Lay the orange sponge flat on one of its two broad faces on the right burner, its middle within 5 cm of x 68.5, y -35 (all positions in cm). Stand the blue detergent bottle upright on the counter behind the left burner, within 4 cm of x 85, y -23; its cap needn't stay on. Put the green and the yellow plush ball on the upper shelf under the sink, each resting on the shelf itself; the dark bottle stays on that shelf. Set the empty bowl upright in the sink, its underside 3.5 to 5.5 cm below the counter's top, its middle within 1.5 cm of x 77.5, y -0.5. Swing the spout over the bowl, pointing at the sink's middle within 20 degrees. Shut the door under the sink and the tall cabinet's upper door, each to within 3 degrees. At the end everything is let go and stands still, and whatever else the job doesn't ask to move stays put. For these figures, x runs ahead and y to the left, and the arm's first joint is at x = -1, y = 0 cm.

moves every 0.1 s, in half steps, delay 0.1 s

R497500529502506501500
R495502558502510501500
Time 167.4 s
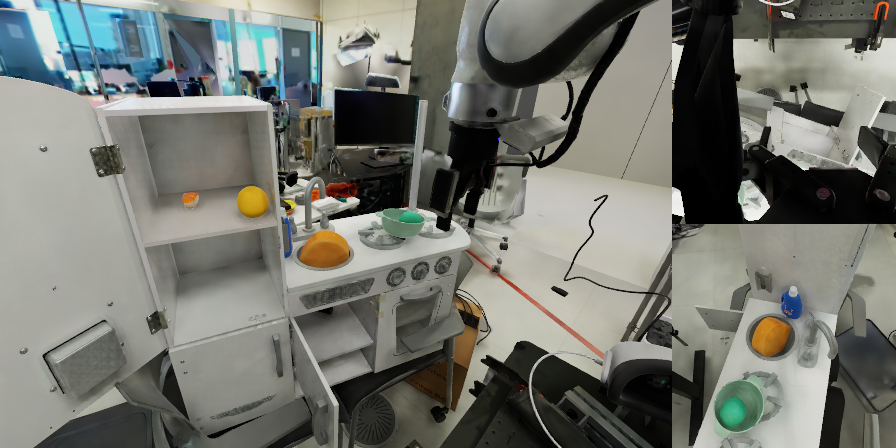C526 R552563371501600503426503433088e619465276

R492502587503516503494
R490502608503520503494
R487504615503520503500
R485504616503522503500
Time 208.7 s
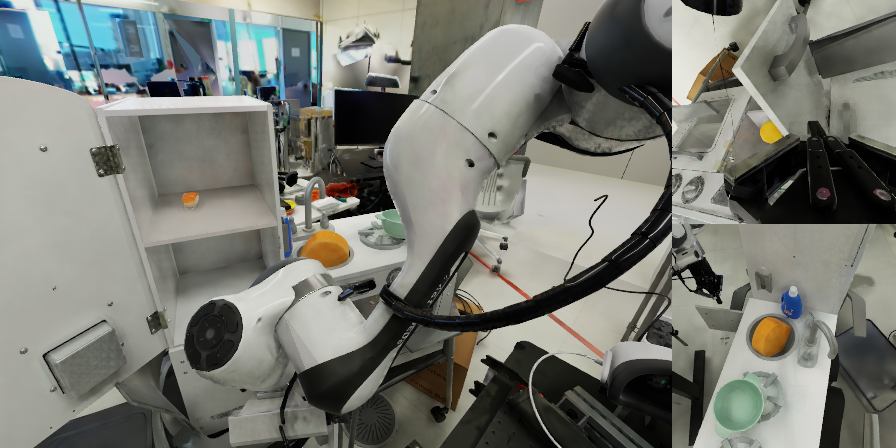C526 R484636358517583553402521499000e565504325

R549536540503504503500e508498507
R565522543e522482509
R562508539
R569496548
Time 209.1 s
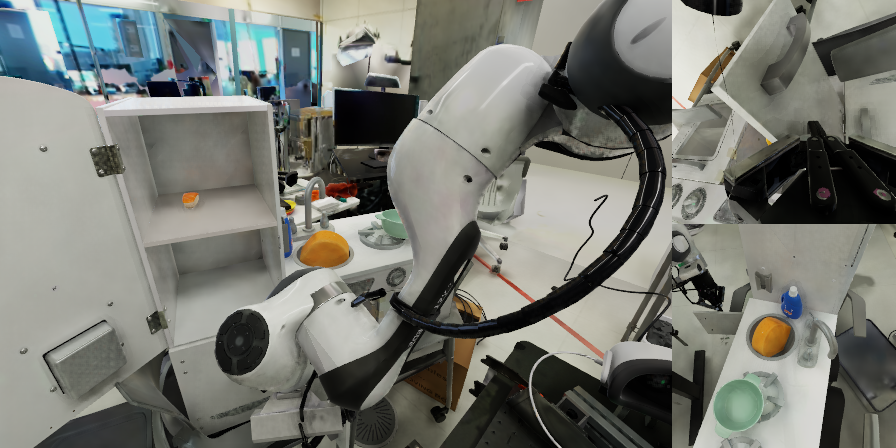C526 R492643364518582554402521500000e566506327

R571488555
R560486549
R559486557
R556486565
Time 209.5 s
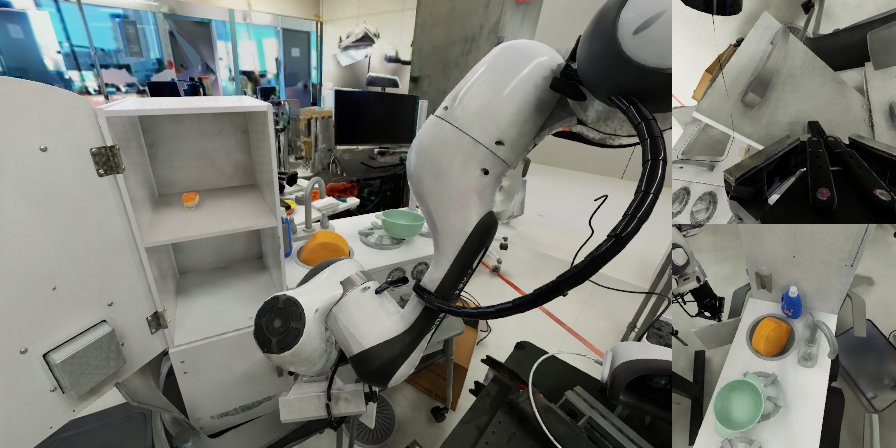C526 R501643372518583554402521501000e570503330

R547488557
R542490568
R537490577
R528490567
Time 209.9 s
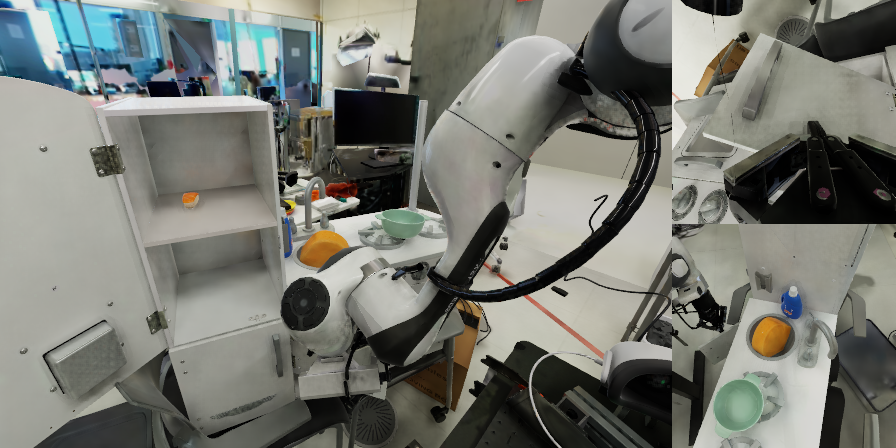C526 R506643380518582554402520502000e574502332

R518490574
R505492575
R499494575e500512511
R494498560e496514509
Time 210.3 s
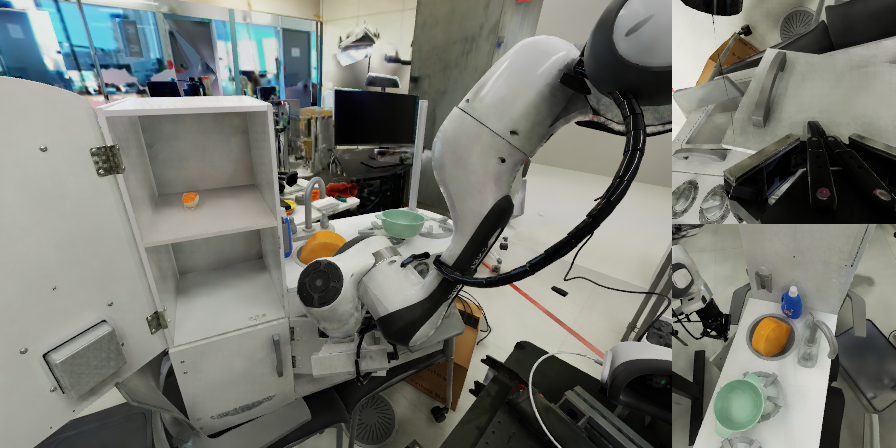C526 R510642391518582554402520502000e577502334

R491502550
R488506541
R485508537
R487512534
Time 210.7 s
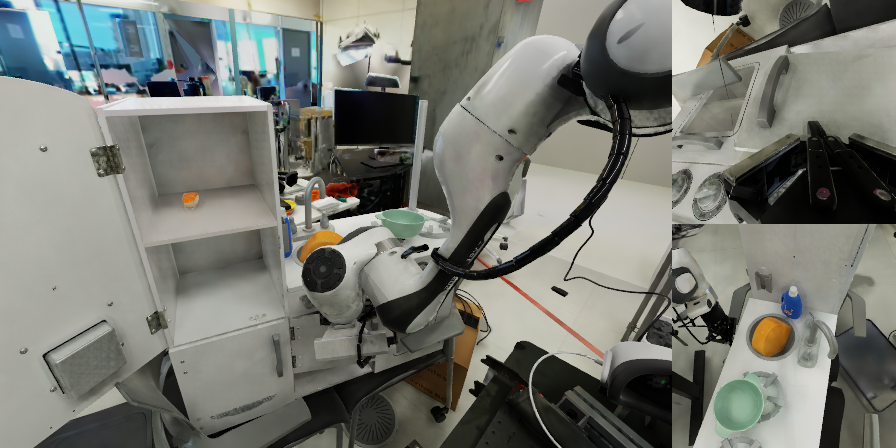C526 R510640398517582555402520501000e577503335

R488512532
R488514530
R489514528
R489514528
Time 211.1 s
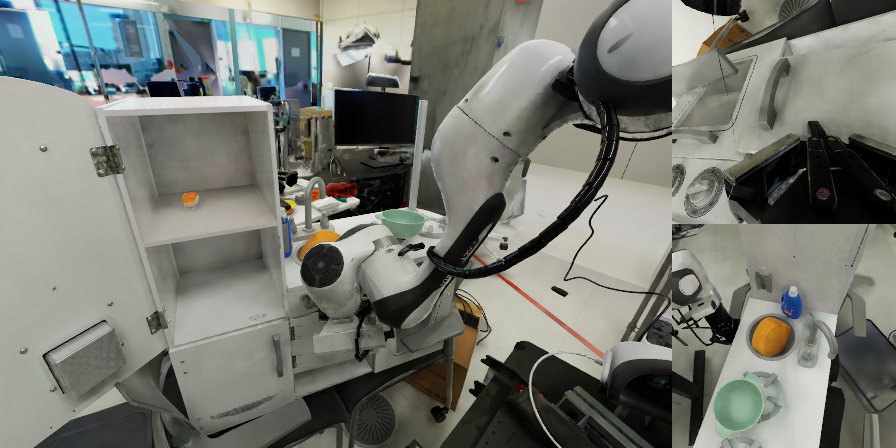C526 R510640401517581556402520501000e577504336

R491514522
R493514517
R496512511
R495512507
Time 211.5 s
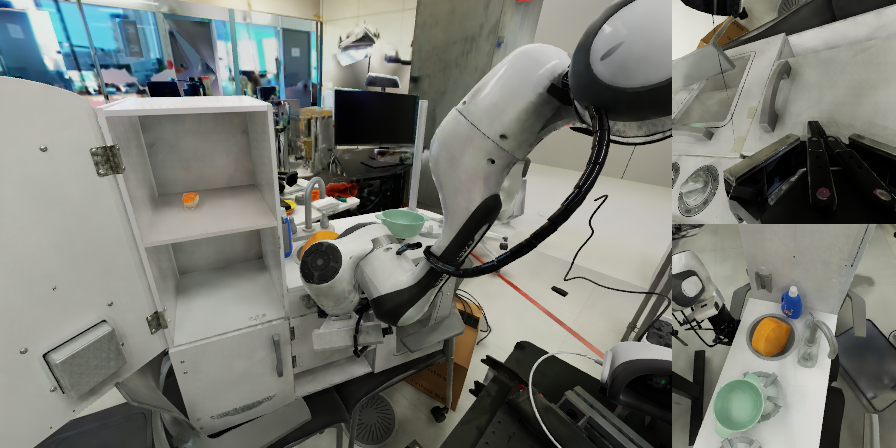C526 R509641403517581556402520501000e577505336

R495510507
R496508505
R497504503
R499500504
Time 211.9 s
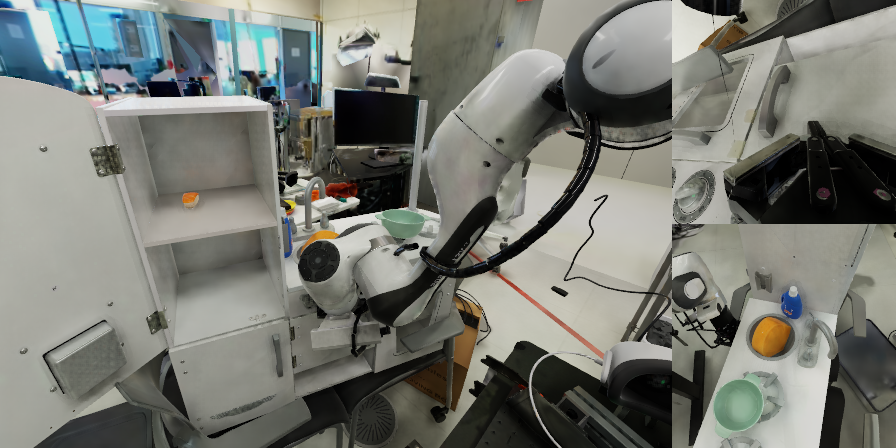C526 R509642403517582554402520502000e577507337

R499498504
R499496504
R499496504
R499496504
R499496504
R499496504
R499496504
R499496504
R508480480
R517462455
R527424437497488497514
R538390418495478492512
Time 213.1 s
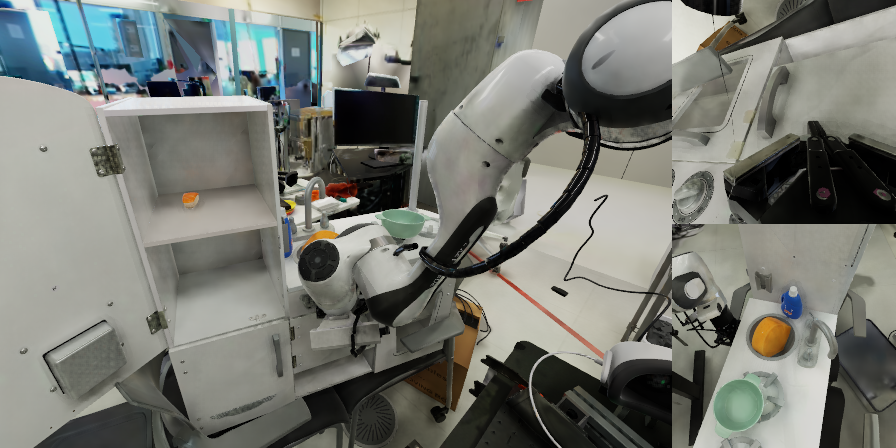C526 R508640402516582554402519500002e578504336

R545370429488466487524
R552364445486458482514
R551370462484454481528
R550380472484452481518
